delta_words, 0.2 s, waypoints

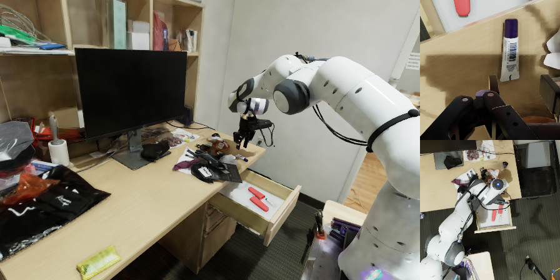R 229 533 1119, -3 100 2, -82 -1 -57, 46. Camera 603, 4 42 91, 99 -11 0

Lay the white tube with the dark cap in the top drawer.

R right 4 up 3 near 2 tipnear 1 tipright 1
